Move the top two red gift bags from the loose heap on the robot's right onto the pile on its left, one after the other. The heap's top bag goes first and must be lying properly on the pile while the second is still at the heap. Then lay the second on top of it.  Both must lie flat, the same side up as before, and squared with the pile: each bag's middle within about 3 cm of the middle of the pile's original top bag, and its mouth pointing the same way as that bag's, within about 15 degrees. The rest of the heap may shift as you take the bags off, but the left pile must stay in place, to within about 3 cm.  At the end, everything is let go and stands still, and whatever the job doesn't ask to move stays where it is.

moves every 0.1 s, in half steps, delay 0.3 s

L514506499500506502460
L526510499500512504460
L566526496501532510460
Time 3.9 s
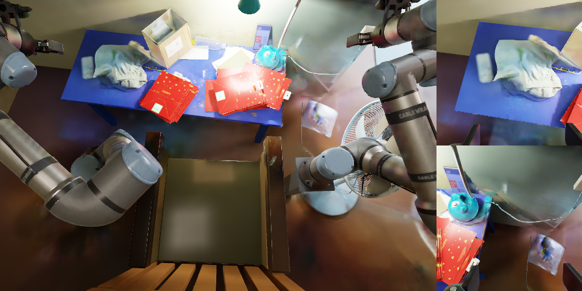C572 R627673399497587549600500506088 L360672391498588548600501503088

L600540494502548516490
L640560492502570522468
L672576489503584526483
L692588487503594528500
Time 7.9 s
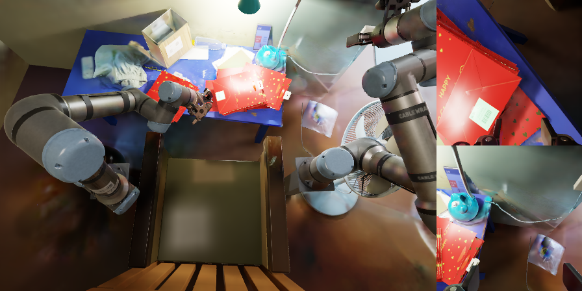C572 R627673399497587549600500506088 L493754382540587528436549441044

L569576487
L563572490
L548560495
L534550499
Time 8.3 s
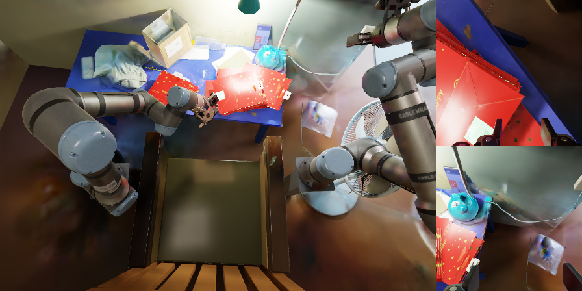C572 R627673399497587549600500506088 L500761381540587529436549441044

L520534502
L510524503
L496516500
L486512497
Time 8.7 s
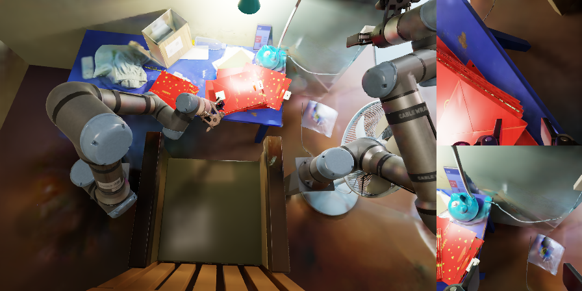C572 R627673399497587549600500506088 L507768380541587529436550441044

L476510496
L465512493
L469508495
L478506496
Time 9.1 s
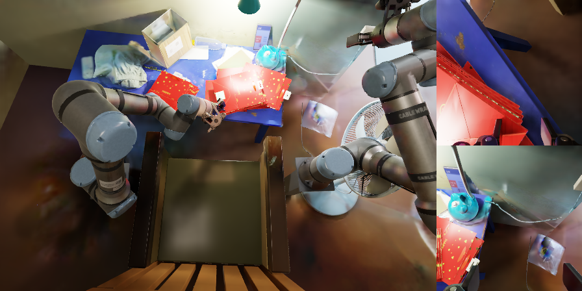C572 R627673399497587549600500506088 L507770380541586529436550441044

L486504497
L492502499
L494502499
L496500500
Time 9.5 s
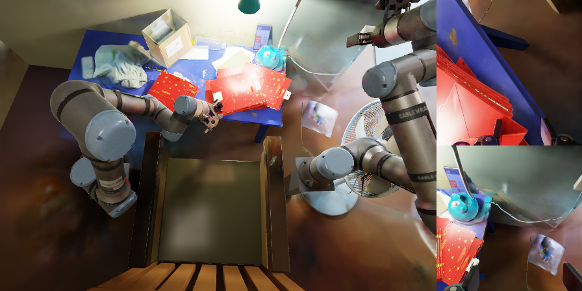C572 R627673399497587549600500506088 L504771379541587529436550441044

hold
hold
hold
hold
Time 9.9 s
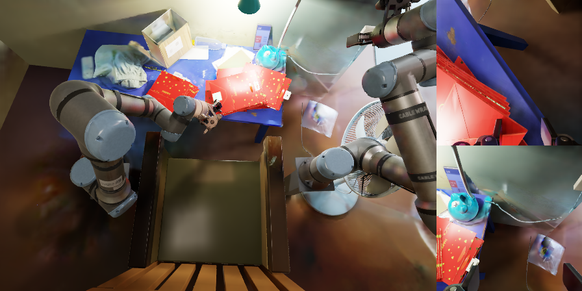C572 R627673399497587549600500506088 L504772379541587529436550441044

L502502500509500491500
L504502502516500482500
L508500503526498473491
L511498507529498467491
L511496505524498474460
L506494503516500480460
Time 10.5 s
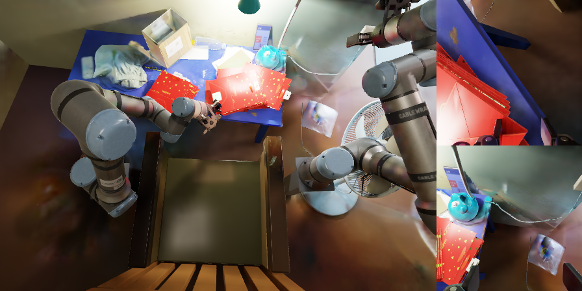C572 R627673399497587549600500506088 L503772379543584532438553442044

L504496502509500489462
L502498500505500493465
L500490500505500493476
L500476500507500491476
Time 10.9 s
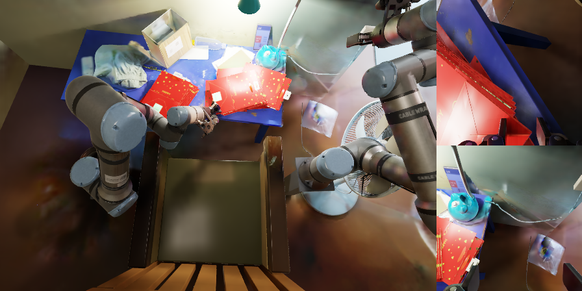C572 R627673399497587549600500506087 L505771380552575540445566448030

L502438500513498485477
L502402500520498476478
L504358504527498469479
L507326505533496463482
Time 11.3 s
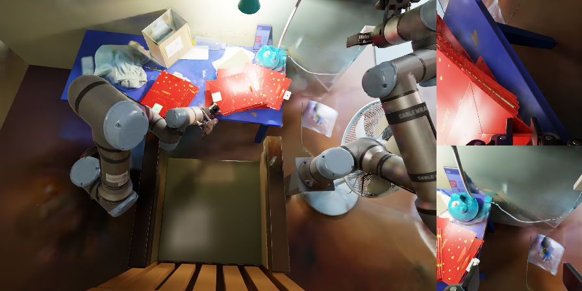C572 R627673399497587549600500506087 L505770380554573542447569450022

L507304507532496461485
L507292507532494461488
L488290505529490465491
L470292503525484469493
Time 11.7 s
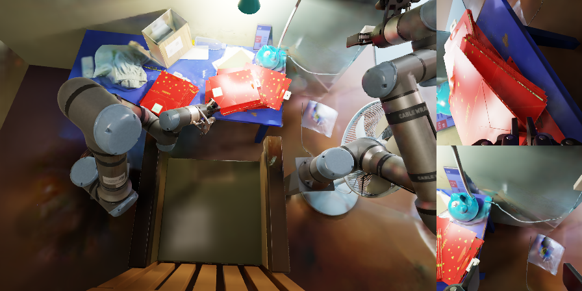C572 R627673399497587549600500506087 L505755381561562549456579457011

L421328496514468479495
L376366488504454483500
L337410482495442488500
L311444476489436491500
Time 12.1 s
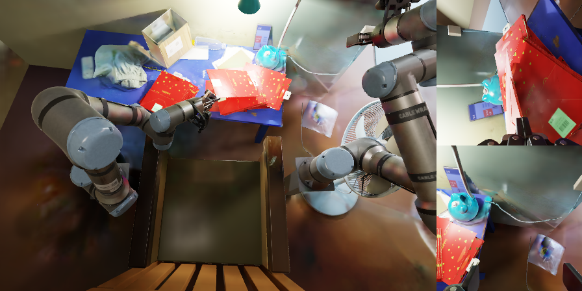C572 R627673399497587549600500506087 L504730382567545559470589466003

L296468474485432491498
L288484472485428491498
L284498471485428491498
L284506469485426491498
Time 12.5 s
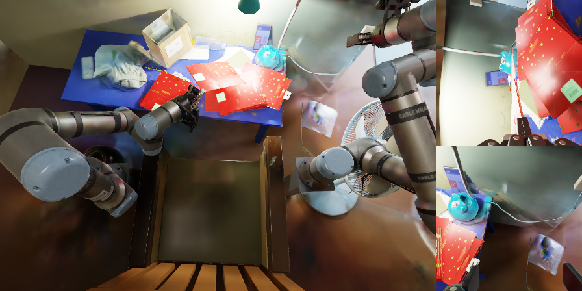C572 R627673399497587549600500506087 L487717380555542572483590460002

L296512472487430491498
L310516472487434491498
L349516477491448491498
L382514481493460493498
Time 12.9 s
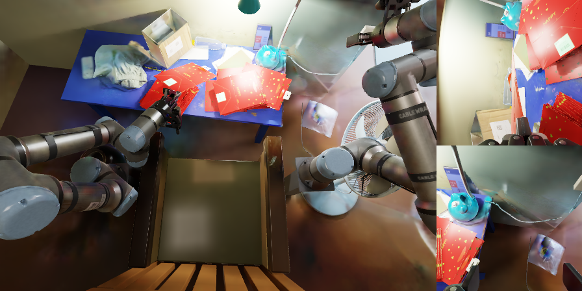C572 R627673399497587549600500506087 L461716377533546582499587451002

L424510487495474494498
L455506492498484496498
L478504496498492498498
L490502499
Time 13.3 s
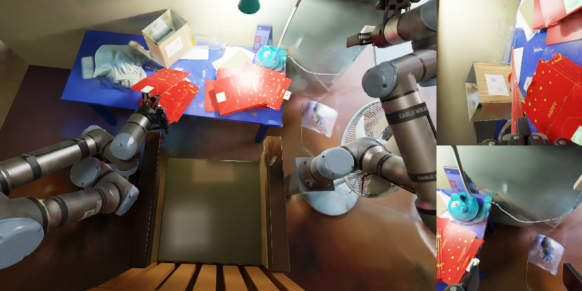C572 R627673399497587549600500506087 L442718374515549586514585449002

L496500500
hold
hold
hold
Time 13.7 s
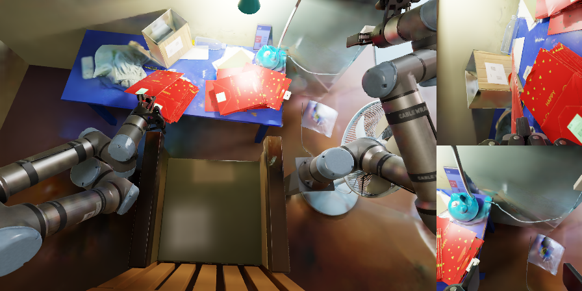C572 R627673399497587549600500506087 L438718373512550586517584449002

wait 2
L501508512
L502516524
L502534546498502500498
L504548564496504502498
L511584533482506502498
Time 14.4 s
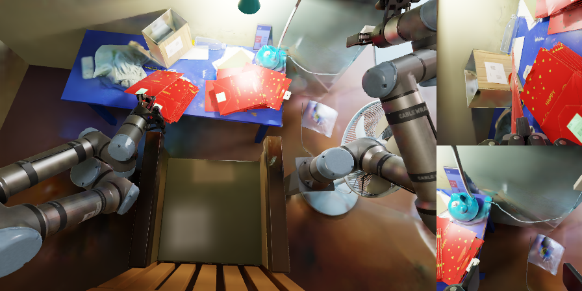C572 R627673399497587549600500506087 L438718374511550586518584449002

L518614494470508503498
L525642463460510502498
L529662443452510501498
L529664443452510501498
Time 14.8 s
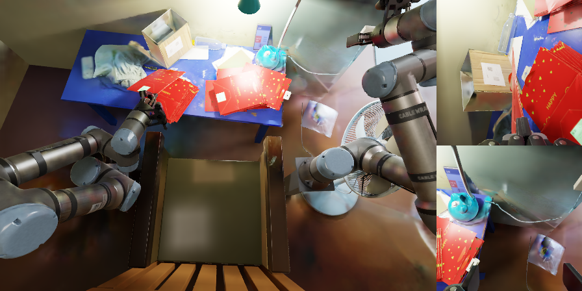C572 R627673399497587549600500506087 L439724379512552585517583447002

L529660449454510500500
L526638461460508502495
L521618472466508501493
L516590480474506501492
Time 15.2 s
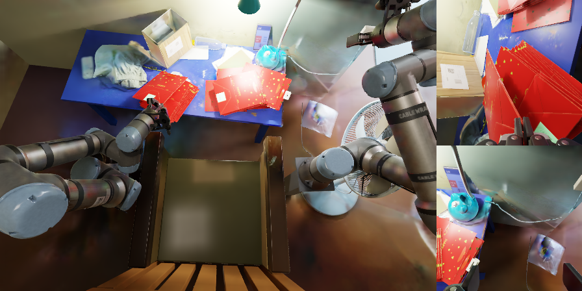C572 R627673399497587549600500506087 L442741375515566574514572432006

L513570487480504502492
L507542489486502501518
L505522489492502501517
L501510494496500500517
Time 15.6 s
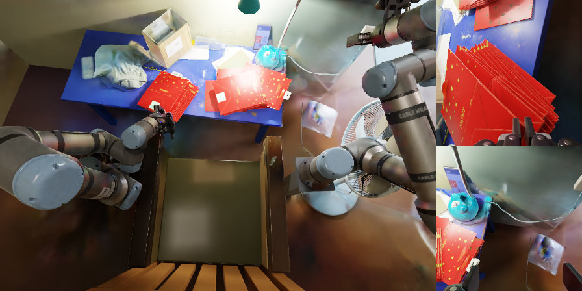C572 R627673399497587549600500506087 L445756371517576563511562422009

L501504494498500500517
L500502496498500500511
hold
hold
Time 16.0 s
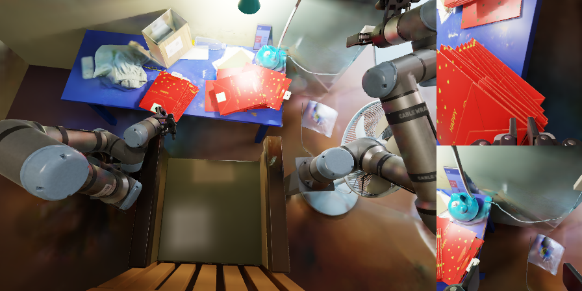C572 R627673399497587549600500506087 L445760370518579559510558419021

L507484493500504500518
L513468491500510502518
L558458496497530506518
L599452502495552513518
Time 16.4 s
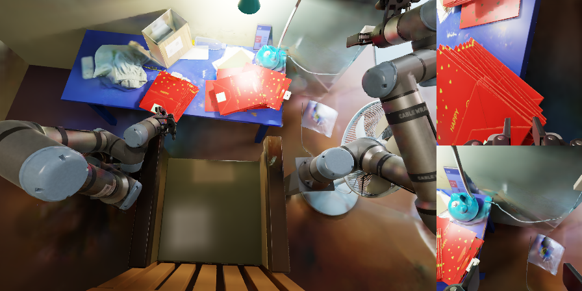C572 R627673399497587549600500506087 L445760370518579559510558419026

L638462515494570517507
L663472526494582519500
L678486533494588519500
L685498538496592520500
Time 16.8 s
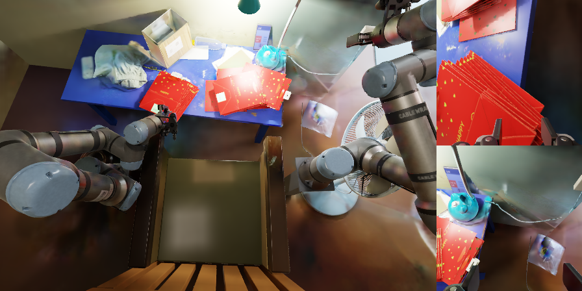C572 R627673399497587549600500506087 L451756369522580556501557418045

L681506541496590520500
L673512541498586518500
L642514534499570514500
L613514527499556512500
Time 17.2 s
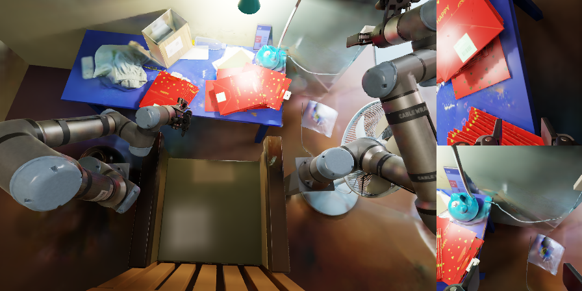C572 R627673399497587549600500506087 L471753373533584544467554422045

L574510519499536508500
L545508510500522504500
L523506506500512502500
L512504501500506502500
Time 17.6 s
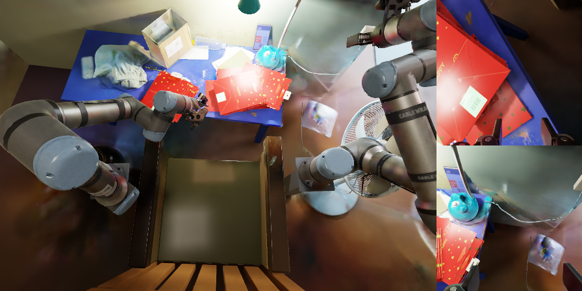C572 R627673399497587549600500506087 L489754378539586532442550436045

L506502499
hold
hold
hold
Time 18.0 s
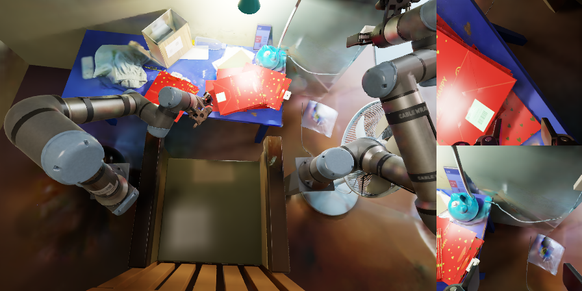C572 R627673399497587549600500506087 L493755379540587529437549440044

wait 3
L506508501
L516514500
L536532498
L554546497
L566560496500498500500
